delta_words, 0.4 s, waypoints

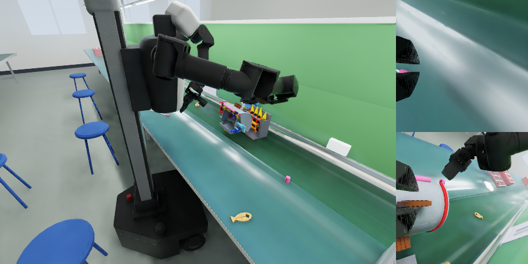R 273 408 1044, -59 44 67, 79 48 38, 23. L -127 582 1281, -43 86 28, -46 6 -89, 10. Camera 647, 0 51 86, 100 0 0

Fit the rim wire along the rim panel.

R right 0 tipaway 0 open 2 L left 97 down 25 away 26 tipaway 11 cw 6 tipleft 9 open 1
